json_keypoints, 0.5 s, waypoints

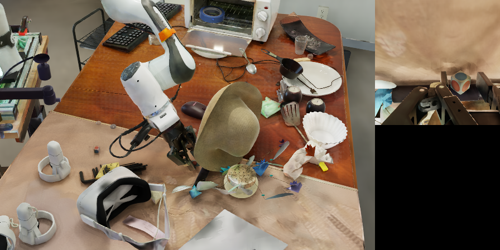R 642 -415 22, 50 -24 -83, 44 90 0, 43. Camera 560 -1400 1009, 5 76 -65, 100 -6 0
{"arm": {"points": [581.9, -386.3, 122.2, 628.2, -443.8, 22.4, 656.0, -386.7, 22.5]}}

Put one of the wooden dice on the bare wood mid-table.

{"arm": {"points": [576.5, -388.6, 120.8, 622.6, -446.3, 21.0, 650.6, -388.7, 21.1]}}
